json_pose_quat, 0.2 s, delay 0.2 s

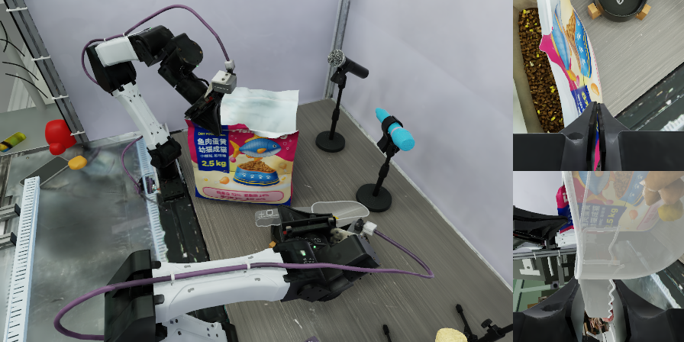R 210 -149 273, 25 94 -21, 3 -23 -97, 26. L 147 133 302, 56 -46 -69, -61 -79 3, 0. Camera 8 -529 843, 24 65 -72, 94 -34 0
{"right": {"position": [0.210, -0.149, 0.273], "rotation": [0.617, -0.776, 0.066, -0.109], "gripper": 0.026}, "left": {"position": [0.147, 0.133, 0.302], "rotation": [0.140, 0.872, -0.293, 0.366], "gripper": 0.000}}

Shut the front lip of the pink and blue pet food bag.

{"right": {"position": [0.210, -0.149, 0.274], "rotation": [0.617, -0.776, 0.065, -0.111], "gripper": 0.000}, "left": {"position": [0.154, 0.162, 0.294], "rotation": [0.135, 0.866, -0.332, 0.350]}}
